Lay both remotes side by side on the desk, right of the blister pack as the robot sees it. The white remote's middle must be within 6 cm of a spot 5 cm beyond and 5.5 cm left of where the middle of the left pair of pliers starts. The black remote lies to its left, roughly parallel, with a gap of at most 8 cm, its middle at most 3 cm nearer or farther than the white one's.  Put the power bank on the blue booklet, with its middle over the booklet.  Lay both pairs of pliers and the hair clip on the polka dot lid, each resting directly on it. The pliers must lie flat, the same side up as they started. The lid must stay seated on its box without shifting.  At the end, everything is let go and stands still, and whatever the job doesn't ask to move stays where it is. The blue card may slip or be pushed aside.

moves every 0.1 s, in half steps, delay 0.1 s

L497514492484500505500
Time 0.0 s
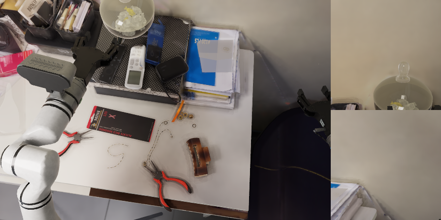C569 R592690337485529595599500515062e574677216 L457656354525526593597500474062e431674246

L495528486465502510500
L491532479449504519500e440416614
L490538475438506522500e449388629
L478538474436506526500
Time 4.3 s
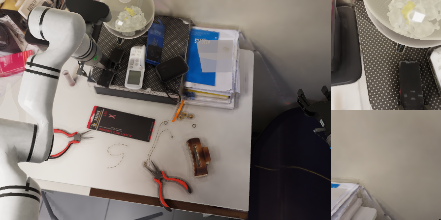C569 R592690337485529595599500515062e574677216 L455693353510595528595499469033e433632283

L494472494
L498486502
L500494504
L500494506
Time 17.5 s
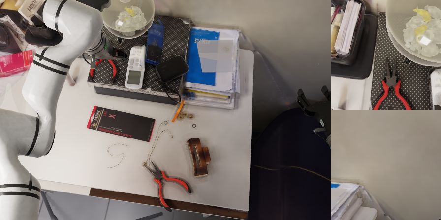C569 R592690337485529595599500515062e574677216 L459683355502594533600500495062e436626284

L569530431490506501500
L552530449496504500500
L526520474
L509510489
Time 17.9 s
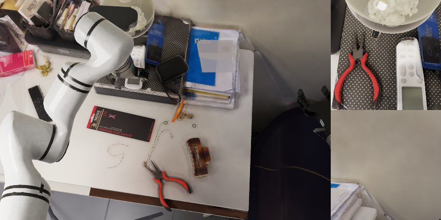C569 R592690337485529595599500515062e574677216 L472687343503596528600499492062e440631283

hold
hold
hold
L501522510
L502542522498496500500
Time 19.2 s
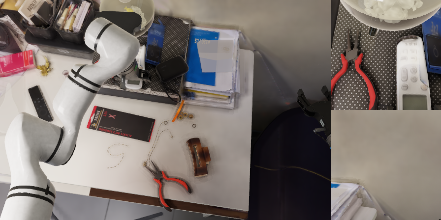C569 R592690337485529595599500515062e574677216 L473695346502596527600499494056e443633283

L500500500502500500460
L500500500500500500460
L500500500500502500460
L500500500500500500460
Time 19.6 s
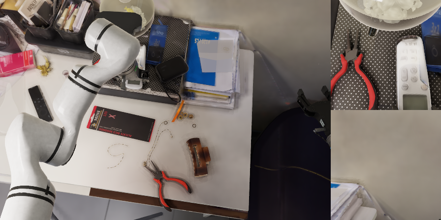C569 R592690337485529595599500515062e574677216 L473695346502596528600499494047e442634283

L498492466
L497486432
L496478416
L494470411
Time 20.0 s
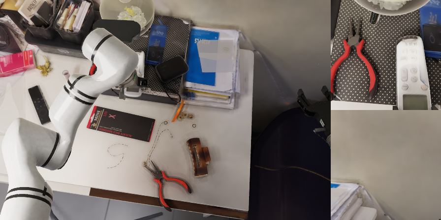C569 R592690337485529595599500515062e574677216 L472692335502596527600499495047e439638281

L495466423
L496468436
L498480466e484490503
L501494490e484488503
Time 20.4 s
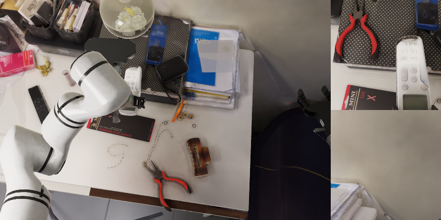C569 R592690337485529595599500515062e574677216 L472686322502596527600499494047e437641280

L496496506
L498498504
hold
hold
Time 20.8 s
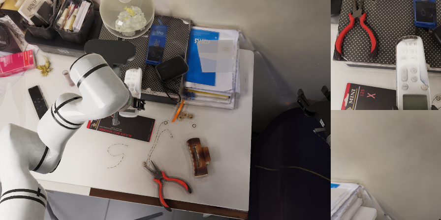C569 R592690337485529595599500515062e574677216 L471686322502596527600499494047e434640280

L470502494502486500490
L441504484502470500490
L403510479502454502490
L383516478504444502490e417500478
L371524487504452504490
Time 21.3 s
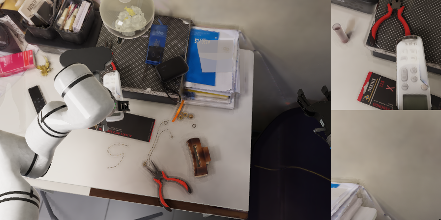C569 R592690337485529595599500515062e574677216 L455688318494596528597499525047e426643277

L368528499504464504490
L379546512502470502490
L386560522500478500490e417506446
L412582520500486500490e434512445
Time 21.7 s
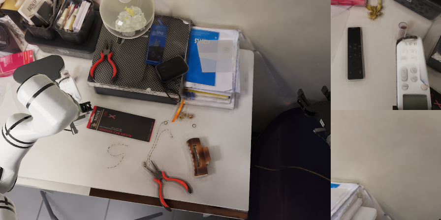C569 R592690337485529595599500515062e574677216 L432697321487595528590500543047e411646269

L429594517500490502490
L464590506
L484576499
L498552498
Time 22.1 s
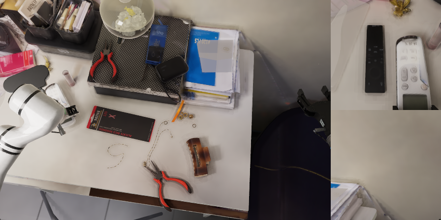C569 R592690337485529595599500515062e574677216 L422714323485595528588500547047e404650261

L500536498
L500518500
L500508498
hold
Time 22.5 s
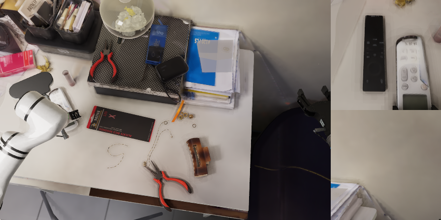C569 R592690337485529595599500515062e574677216 L422718323485595527588500547047e405652259

hold
hold
L500500500500500500516
L500500500500500500516
L500500500500500500514
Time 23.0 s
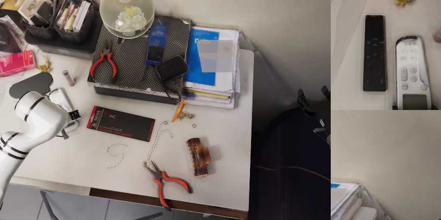C569 R592690337485529595599500515062e574677216 L422718323485595527588500547059e405652259

hold
hold
hold
L507474490
L511448483
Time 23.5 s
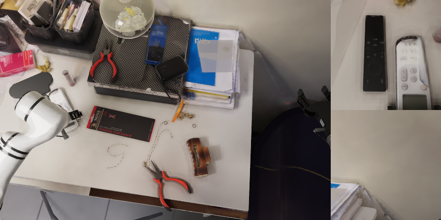C569 R592690337485529595599500515062e574677216 L423717322485595527588500548062e405651259

L544436503502530496500
L571438523504558494500
L593438540507572490500
L603438547505580490500
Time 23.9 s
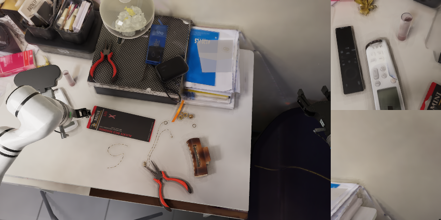C569 R592690337485529595599500515062e574677216 L436705324500595531599496513062e404646263

L603438549509582489500
L603438551513580487500
L599442549523576486500
L601442547531574482500
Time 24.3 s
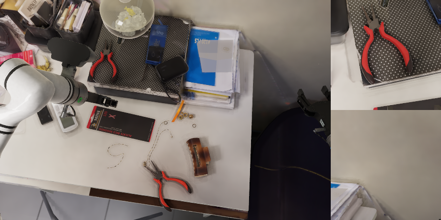C569 R592690337485529595599500515062e574677216 L458693334528591532587491451062e406640269

L592450538529566482500
L588454536525560482500
L568464529519548485500
L553474522513534489500
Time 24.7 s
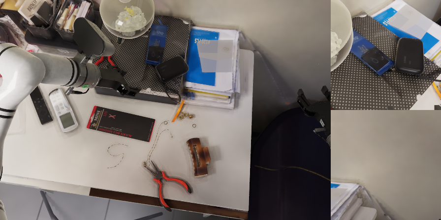C569 R592690337485529595599500515062e574677216 L473685341550581532558496419062e409639271

L527486510504516494500
L512494503
hold
hold
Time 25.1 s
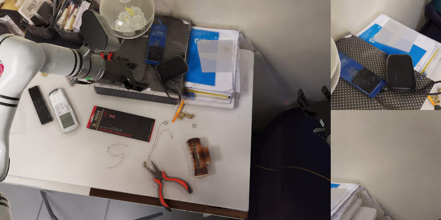C569 R592690337485529595599500515062e574677216 L478682343556578529549497413062e413637274

hold
L537502521502502496500
L569504541505502492500
L595506553507502488500
L602508557507502488500
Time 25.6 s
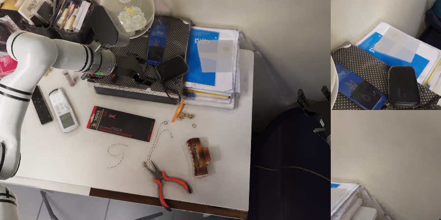C569 R592690337485529595599500515062e574677216 L487683348559575530548497413062e418637277

L579524542503502490500
L556536524500502494500
L525528510
L512508501
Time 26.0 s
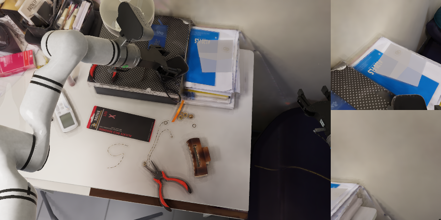C569 R592690337485529595599500515062e574677216 L500688356563571531547497412062e430637280

hold
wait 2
L500508502
L500516500
L498522498
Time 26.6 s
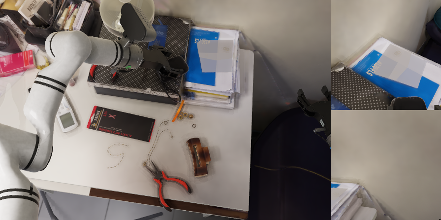C569 R592690337485529595599500515062e574677216 L501689356564570531547497412062e431638280

L498524500
L498524500
L498524498
L498516498
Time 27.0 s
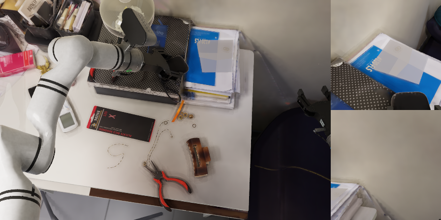C569 R592690337485529595599500515062e574677216 L501693356564570531547497412062e431640280

L498508500
hold
hold
hold
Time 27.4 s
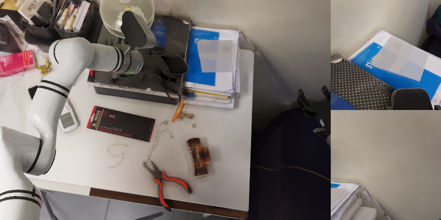C569 R592690337485529595599500515062e574677216 L501694356563571531547497412062e431640279

hold
L500500500502500500460
L500500500502500500460
L500500498500500500460
L500500500500500500460
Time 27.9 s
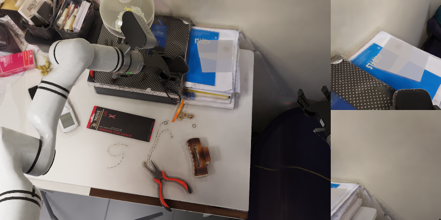C569 R592690337485529595599500515062e574677216 L501694356563570532547497412055e431641279

L498500500500500500460
L508476503
L518452505
L518458507
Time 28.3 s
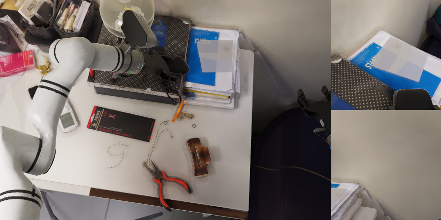C569 R592690337485529595599500515062e574677216 L502691356563571531547496412055e432639280

L508480507
L500494504
L500494504
L500494502
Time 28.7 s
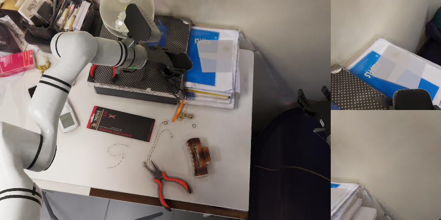C569 R592690337485529595599500515062e574677216 L503689356563571531547497412055e433638281

L500496502
L500496502
hold
hold
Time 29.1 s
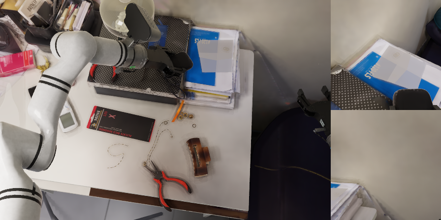C569 R592690337485529595599500515062e574677216 L503688357563571532547497412055e433638281

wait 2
L531488492502498500490
L563476484506496500490
L596498511518494499490
L603530545528488500490
L574560535518492499490
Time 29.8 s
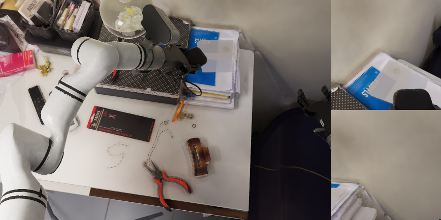C569 R592690337485529595599500515062e574677216 L517688362560566545555507417055e438641280

L545574511
L514566505
L508544497
L508518499
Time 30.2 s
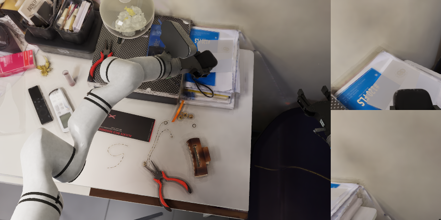C569 R592690337485529595599500515062e574677216 L523699364560565547555509417055e445645278

L504508498
L502502498
L502502496
L502502496
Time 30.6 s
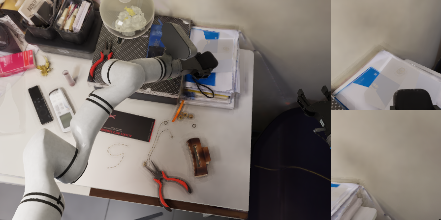C569 R592690337485529595599500515062e574677216 L523700364560565547555509417055e446646278

L502502496
L500504498
hold
hold
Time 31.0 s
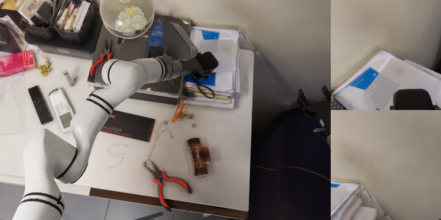C569 R592690337485529595599500515062e574677216 L523700363560565547554509417055e446646278

hold
L500500500500500500514
L500500500500500500508
L500500500500500500506
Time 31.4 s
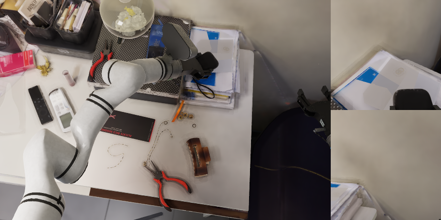C569 R592690337485529595599500515062e574677216 L523700363560565546554509417058e446646278

hold
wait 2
L496480496
L495460492
L486456477503510510500
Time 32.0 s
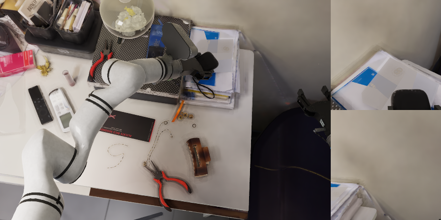C569 R592690337485529595599500515062e574677216 L523698362561565546555508417061e444645278

L479466460503520520500
L469486430504542536500
L462498405505560548500
L459502393502564552500
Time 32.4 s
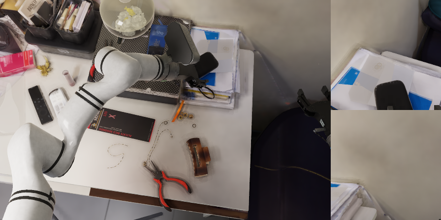C569 R592690337485529595599500515062e574677216 L518695347554578530525519405061e441639281

L459502395502562554500
L461506397504564554500
L465506399504566554500
L461516395503554546500
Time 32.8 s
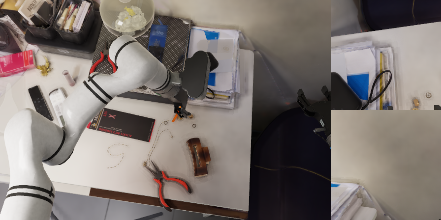C569 R592690337485529595599500515062e574677216 L508698325529595512472520406061e443632283

L461522389502544536500
L450540380502536528500
L446550378502530524500
L448554386500532524500e489554483
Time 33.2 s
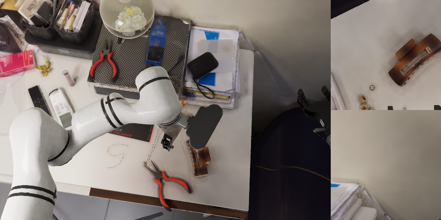C569 R592690337485529595599500515062e574677216 L499705301509599508445512417061e444634282

L455552397500532524500e505548482
L469542420500528522500
L480530440501528520500
L492514471501516510500
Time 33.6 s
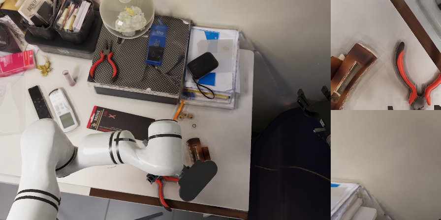C569 R592690337485529595599500515062e574677216 L491714285494599508428501430061e444641280

L501504490500506502500
hold
hold
L502512494500502500487
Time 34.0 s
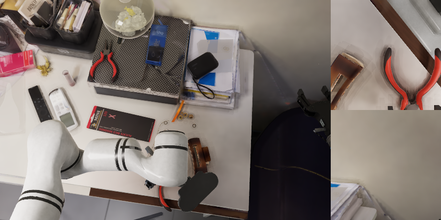C569 R592690337485529595599500515062e574677216 L491714283493599508427500432061e446642279

L507524486500502500487
L505526488500502500491
L502522494
L500512500
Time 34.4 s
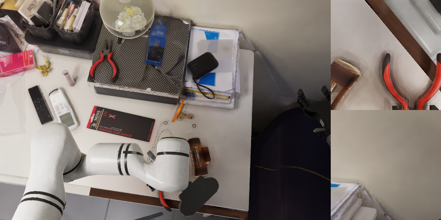C569 R592690337485529595599500515062e574677216 L492719282493599508426501433048e446644279

hold
hold
hold
hold
L500500500500500500460
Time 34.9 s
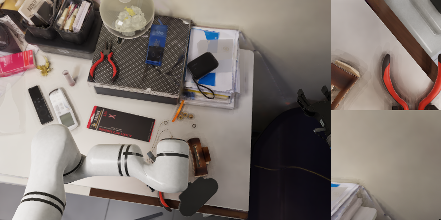C569 R592690337485529595599500515062e574677216 L492719282493599508426501433048e446644278

L500500500500500500460
L500500500500500500465
L500500500500500500468
L500500500500500500469
